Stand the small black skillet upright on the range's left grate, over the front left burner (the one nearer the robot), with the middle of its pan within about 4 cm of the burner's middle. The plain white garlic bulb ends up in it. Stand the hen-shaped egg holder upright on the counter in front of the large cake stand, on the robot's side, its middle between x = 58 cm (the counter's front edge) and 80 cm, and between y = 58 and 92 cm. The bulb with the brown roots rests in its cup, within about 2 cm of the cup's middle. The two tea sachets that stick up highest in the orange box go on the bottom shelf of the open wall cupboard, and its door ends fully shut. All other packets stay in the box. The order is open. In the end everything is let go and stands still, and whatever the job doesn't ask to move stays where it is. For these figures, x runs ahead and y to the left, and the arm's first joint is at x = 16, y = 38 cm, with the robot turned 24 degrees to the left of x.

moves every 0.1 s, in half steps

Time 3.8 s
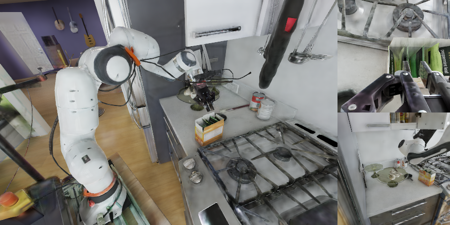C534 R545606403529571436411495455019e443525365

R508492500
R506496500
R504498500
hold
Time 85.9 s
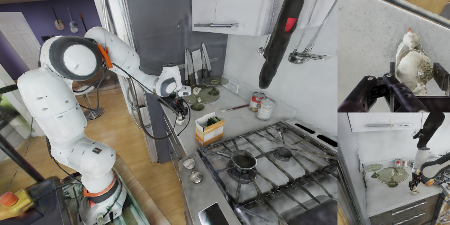C534 R505635434511599508440500580059e426515351

R498500498500500500515
R496470498500500500507
R496442496
R502410508
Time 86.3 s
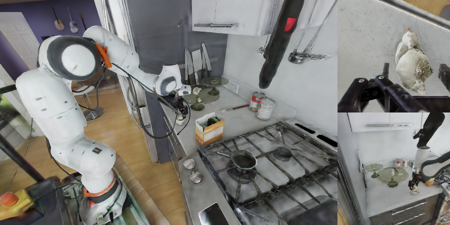C534 R505632434510599508440499580070e426514350

R511390520
R534384549502500494512
R553388576502500492512
R573406601500500492513
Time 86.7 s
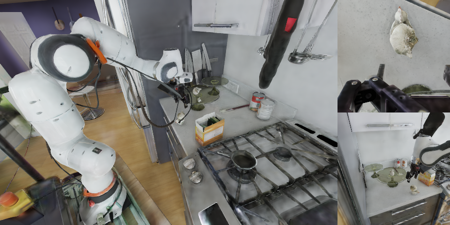C534 R509614440511599511440498580082e425514348

R585424618498502492500
R596448636498502494500
R605464646
R602476642498500496500
